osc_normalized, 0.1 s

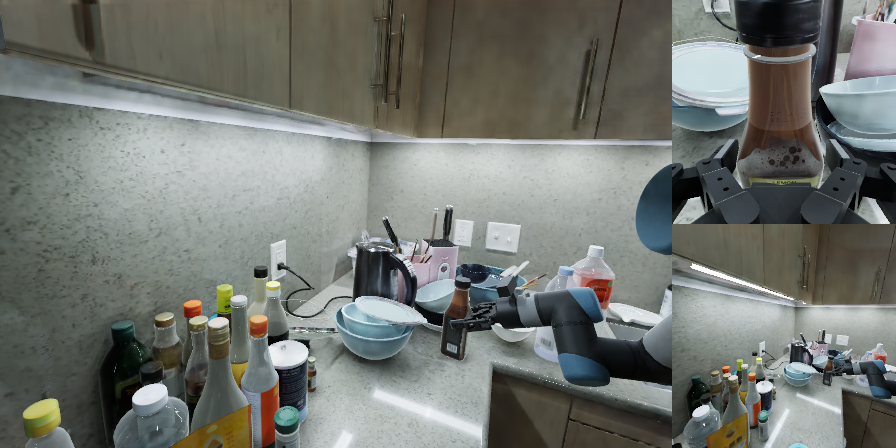R 775 -267 106, 85 31 -43, 35 -94 0, 78. Camera 286 454 524, 82 -53 -21, -54 -84 3

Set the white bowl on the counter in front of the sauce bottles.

[-0.053, -0.018, 0.035, 0.000, 0.000, 0.000, -1.00]
